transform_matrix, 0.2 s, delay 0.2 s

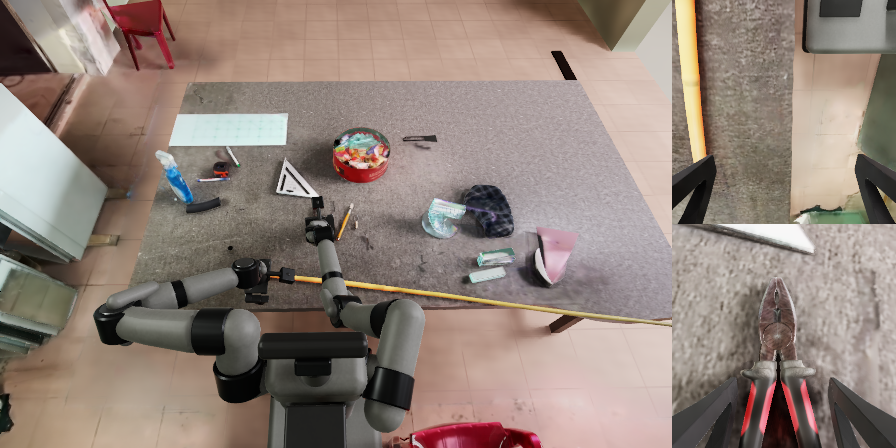R 625 8 16, 69 9 -71, 13 -99 0, 57. L 302 181 139, -2 1 -100, -100 0 2, 89. Camera -172 -29 1256, 53 -2 -84, -2 -100 1
right matrix: 0.709 0.132 0.693 0.625 0.093 -0.991 0.094 0.008 0.699 -0.002 -0.715 0.016; gripper: 0.057
left matrix: 0.000 -1.000 -0.018 0.302 -1.000 0.000 0.008 0.181 -0.008 0.018 -1.000 0.139; gripper: 0.089

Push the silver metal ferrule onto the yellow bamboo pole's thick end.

right matrix: 0.706 0.160 0.690 0.624 0.113 -0.987 0.114 0.009 0.700 -0.002 -0.715 0.044; gripper: 0.058
left matrix: -0.026 -1.000 -0.005 0.330 -0.996 0.026 0.090 0.202 -0.090 0.007 -0.996 0.132; gripper: 0.080
